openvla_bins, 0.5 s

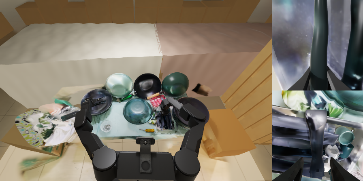R 261 226 1219, 1 64 77, -15 -76 63, 43. L -484 117 1325, -20 -5 98, 30 95 11, 22. Camera 1171, -1 -64 -77

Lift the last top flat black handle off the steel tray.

128 137 139 129 126 125 109 131 123 105 128 128 128 104
